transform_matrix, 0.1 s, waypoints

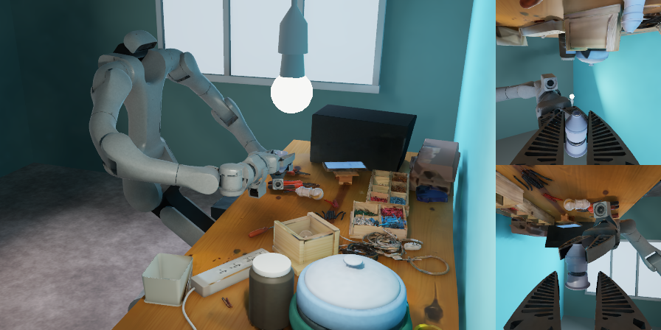R 529 -1 253, 10 99 -7, -99 10 -1, 71. L 531 -6 206, 39 -88 27, 91 41 0, 40. Camera 1074 -1590 828, -36 87 -34, 92 39 0
right matrix: 0.007 -0.995 0.101 0.529 -0.068 0.100 0.993 -0.001 -0.998 -0.013 -0.067 0.253; gripper: 0.071
left matrix: 0.115 0.913 0.391 0.531 -0.248 0.407 -0.879 -0.006 -0.962 0.004 0.273 0.206; gripper: 0.040

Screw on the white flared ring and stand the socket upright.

right matrix: 0.010 -0.994 0.107 0.530 -0.056 0.106 0.993 -0.001 -0.998 -0.016 -0.055 0.256; gripper: 0.072
left matrix: 0.115 0.913 0.391 0.530 -0.249 0.408 -0.878 -0.006 -0.962 0.004 0.275 0.207; gripper: 0.026
